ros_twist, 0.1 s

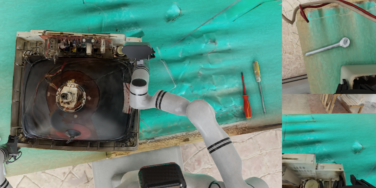R 520 -64 110, 58 -21 -79, -18 -98 13, 22. L 225 467 95, 11 -5 -99, 98 -18 12, 22. Camera 253 97 1449, 7 -9 -99, -15 -99 8

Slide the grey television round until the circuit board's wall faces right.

right_twist: {linear: {x: -0.003, y: -0.009, z: -0.001}, angular: {x: -0.07, y: 0.06, z: -0.03}}
right_gripper: {position: 0.017}
left_twist: {linear: {x: 0.042, y: -0.009, z: 0.025}, angular: {x: -0.01, y: -0.11, z: -0.03}}
left_gripper: {position: 0.017}
